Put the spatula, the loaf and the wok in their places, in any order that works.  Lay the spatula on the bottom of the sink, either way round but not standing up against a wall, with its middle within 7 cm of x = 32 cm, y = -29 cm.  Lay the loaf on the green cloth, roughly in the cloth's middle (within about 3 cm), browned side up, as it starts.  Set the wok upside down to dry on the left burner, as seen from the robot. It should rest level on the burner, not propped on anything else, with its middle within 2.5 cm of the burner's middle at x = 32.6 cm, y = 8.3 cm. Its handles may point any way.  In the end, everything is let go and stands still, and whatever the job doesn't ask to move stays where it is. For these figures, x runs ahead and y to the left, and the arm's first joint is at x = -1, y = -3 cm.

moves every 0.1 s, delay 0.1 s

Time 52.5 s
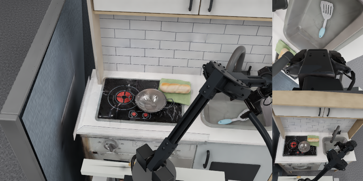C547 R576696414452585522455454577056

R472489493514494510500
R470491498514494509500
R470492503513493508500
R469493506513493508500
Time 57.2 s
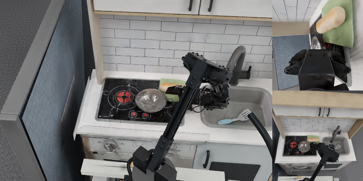C547 R527697426415535539468406514056

hold
R498500501500501499460
R496500502500501499460
R494499502500499500460
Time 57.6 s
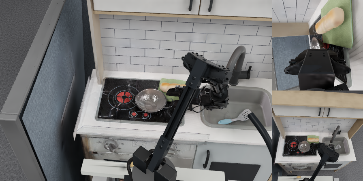C547 R526698426416536540468407515023

R494498502500499500478
R495498502500500500495
R495498501
R496498501
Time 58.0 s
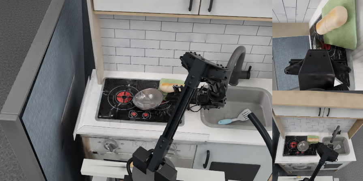C547 R525698427415535540469406515003

R497498500
R499488500
R500478500
R488478501501499501498
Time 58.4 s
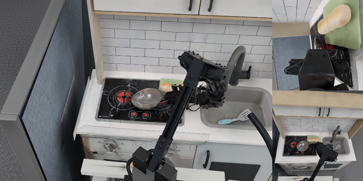C547 R524695428416536541468407516003

R477483502502500502499
R470490501
R470493501502498501499
R482496501
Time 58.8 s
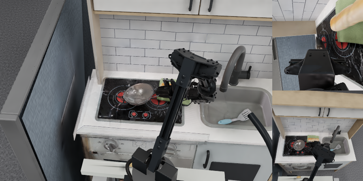C547 R514691428414533540471405515003

R484497501
R483498501501500501499
R482497500
R488497500
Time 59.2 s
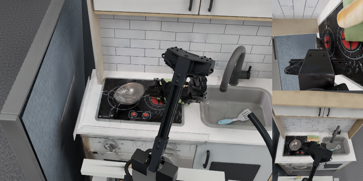C547 R508692428414532540472405515003

R491497501
R491498501
R490497500502499501499
R491497500
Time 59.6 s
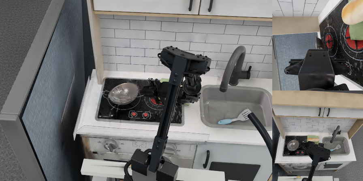C547 R504692429414531540472405514003

R492497500
R492497500
R493498500
R496497501
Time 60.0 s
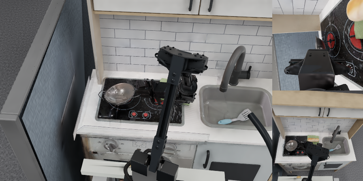C547 R502692429414531540473405514003

R498496501
R499497500
R500497500
R500496501
R500497501
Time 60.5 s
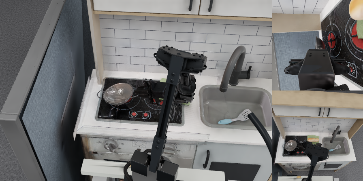C547 R501692429414531540473405514003

hold
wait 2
R500500500479507510499
R500500500458514519499
R501500500454515521499
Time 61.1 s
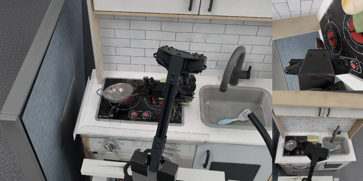C547 R501692429414530540490411545003

R500500500455515521499
R500500500454515521499
R501501500454515521499
R500501499454515520499
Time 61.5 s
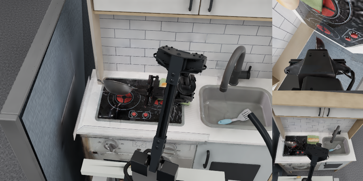C547 R502692429413529540529465589003

R500501499454515520499
R501501500454515521499
R500501500454515521499
R501501500454515520499
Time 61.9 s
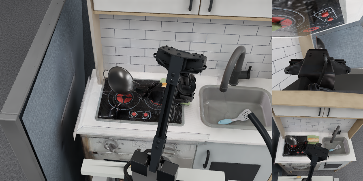C547 R502692429414529541550542576003

R501501499454515521499
R500501499455515521499
R500501499454515520499
R500504500468510514499
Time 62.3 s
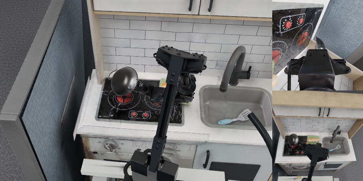C547 R502692429414529542538592514003

R501506500484505507499
R501507500487504506499
R500508500487504506499
R500510499491502504499
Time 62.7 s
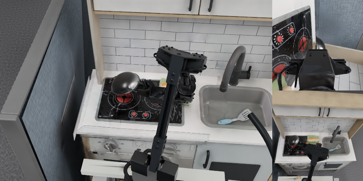C547 R501694428414529541528596491003

R500510499496500501499
R499510499
R500510499
R500510499498500501499
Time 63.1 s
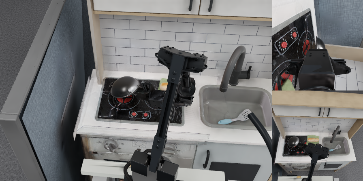C547 R501696427413529540527596487002

R500508499
R500505500
R500504500
R500504500
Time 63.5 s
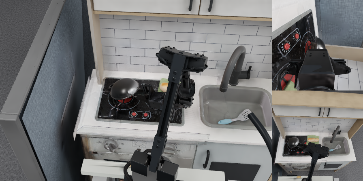C547 R501697427413529540526596487002

R500504499
R500504500
R500503500
R500502499
hold
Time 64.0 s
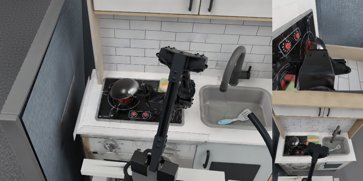C547 R501698428413529540526596488002

hold
R500501500500501500540
R500501500500501500540
R500500500500500500540
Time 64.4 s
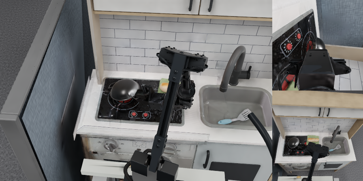C547 R501699427413529540526596487039

R500499501500500500523
R500499500500500500510
R500500500
R500500500499500497500
